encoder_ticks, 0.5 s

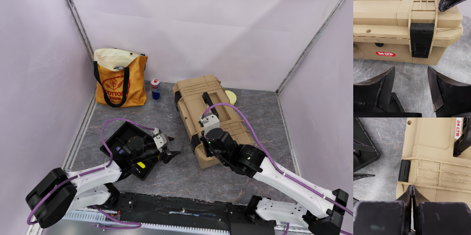R joints 58 66 62 -37 26 14, 220 -74 240, 72 36 -59, 50 -86 9, 0. L joints -39 61 16 38 22 6, 223 48 173, 49 -86 -11, -87 -49 -4, 60. Camera -144 30 953, 55 3 -84, 9 -100 3
2704,2798,2751,1627,2346,2203,0,1607,2746,2230,2481,2293,2111,60

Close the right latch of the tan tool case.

2700,2730,2815,1563,2348,2204,0,1628,2600,2198,2293,2195,2086,60
